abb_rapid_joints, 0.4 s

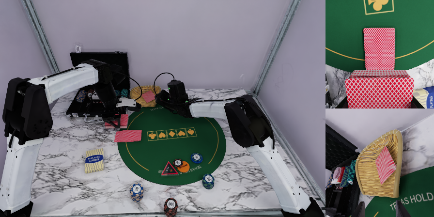R joints 37 145 112 10 3 49, 566 7 82, 77 50 -39, 12 -72 -68, 35. L joints -27 126 115 -75 10 62, 385 177 99, -1 -17 -98, -100 -3 1, 62. Camera -160 -6 637, 76 0 -65, 0 -100 1
T_ROB_R: MoveAbsJ [36.7,145.5,111.5,10.5,3.4,49.4], vmax, fine, tool0;
T_ROB_R: g_MoveTo 35.1;
T_ROB_L: MoveAbsJ [-26.7,126.5,115.4,-75.4,9.9,61.7], vmax, fine, tool0;
T_ROB_L: g_MoveTo 62.5;

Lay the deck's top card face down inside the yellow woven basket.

T_ROB_R: MoveAbsJ [36.6,145.7,111.9,9.9,3.1,49.2], vmax, fine, tool0;
T_ROB_R: g_MoveTo 36.0;
T_ROB_L: MoveAbsJ [-26.0,113.6,92.5,-65.5,9.9,60.9], vmax, fine, tool0;
T_ROB_L: g_MoveTo 57.4;
